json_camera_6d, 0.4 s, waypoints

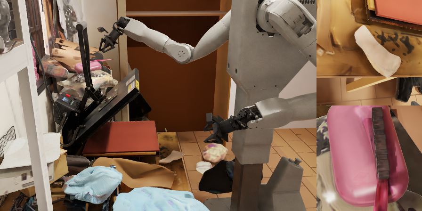R -343 -340 1948, -60 79 -9, -51 -29 81, 50. L 211 132 1395, -71 39 58, 7 -79 61, 55. Base. Camera 819, 0 -94 -34
{"right": {"position": [-0.343, -0.340, 1.948], "rotation": [-0.614, -0.534, -0.581, -0.510, -0.294, 0.809], "gripper": 0.050}, "left": {"position": [0.211, 0.132, 1.395], "rotation": [-0.699, -0.477, -0.533, 0.071, -0.787, 0.613], "gripper": 0.055}, "base": [0.000, 0.000, 0.000]}

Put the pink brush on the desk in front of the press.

{"right": {"position": [-0.386, -0.298, 1.944], "rotation": [-0.605, -0.520, -0.603, -0.542, -0.286, 0.790], "gripper": 0.050}, "left": {"position": [0.211, 0.131, 1.396], "rotation": [-0.698, -0.478, -0.534, 0.070, -0.787, 0.613], "gripper": 0.055}, "base": [0.000, 0.000, 0.000]}
